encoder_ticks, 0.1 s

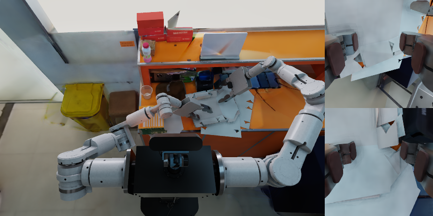R joints 7 54 123 49 -17 57 -116, 629 -383 60, 9 39 -92, 99 7 13, 101. L joints -123 -109 156 -86 -28 72 -88, 465 -247 61, 12 -66 -74, 13 -73 67, 100. Camera -125 28 1280, 47 2 -88, 0 -100 -2
2130,2659,3443,2610,1851,2693,723,101,645,811,3818,1066,1729,2871,1046,100

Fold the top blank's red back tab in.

2135,2652,3439,2634,1847,2676,725,100,645,811,3818,1066,1729,2871,1046,102
